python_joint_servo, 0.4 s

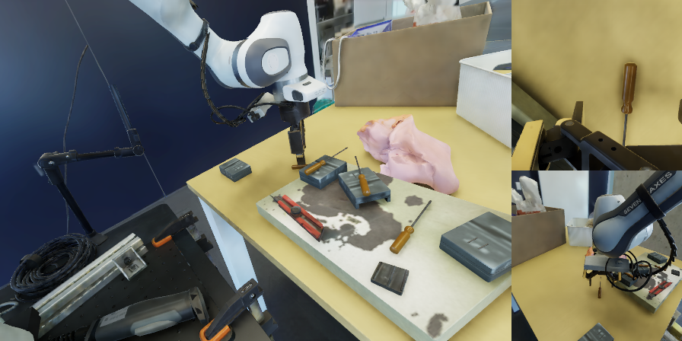R joints 18 49 -10 -91 9 140 49, 686 118 42, 0 -1 -100, 70 71 -1, 87. Camera 294 -361 377, 39 78 -49, 81 -55 -22
arm.servo_j([0.316, 0.857, -0.170, -1.581, 0.164, 2.438, 0.855])
arm.gripper.move(0.087)

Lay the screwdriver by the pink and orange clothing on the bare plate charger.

arm.servo_j([0.317, 0.870, -0.173, -1.564, 0.179, 2.429, 0.872])
